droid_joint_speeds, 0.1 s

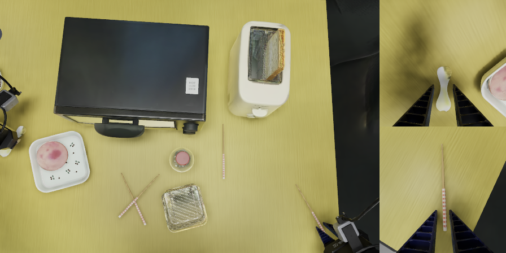R joints -16 -96 89 -110 85 19 60, 148 -404 17, 42 26 -87, 48 -88 -3, 22. L joints -53 59 -68 -41 97 58 130, 400 471 17, 6 -4 -100, -51 -86 0, 35. Camera 300 3 872, 15 -4 -99, 0 -100 4

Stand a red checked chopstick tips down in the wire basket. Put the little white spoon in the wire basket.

[0.00, 0.05, 0.00, 0.04, -0.02, 0.00, -0.03, 0.78, 0.01, -0.04, 0.00, 0.05, 0.00, -0.01, 0.02, 0.67]
